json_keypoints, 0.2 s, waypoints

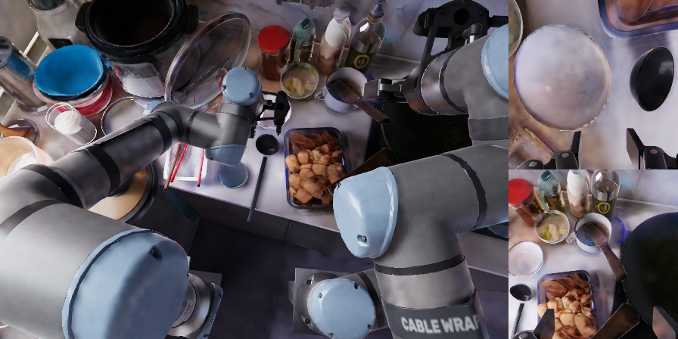R 372 -283 424, 46 0 -89, 0 -100 0, 88. L 481 6 106, 29 0 -96, -96 1 -29, 43. Camera 44 -78 904, 33 8 -94, 10 -99 -5
{"right": {"points": [317.0, -283.8, 530.0, 372.2, -229.7, 423.6, 372.7, -337.3, 423.5]}, "left": {"points": [446.3, 6.2, 221.0, 450.7, 6.7, 97.0, 511.4, 6.2, 115.4]}}

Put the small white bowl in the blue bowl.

{"left": {"points": [449.5, 6.5, 213.0, 453.7, 6.2, 88.9, 513.7, -4.9, 107.4]}}
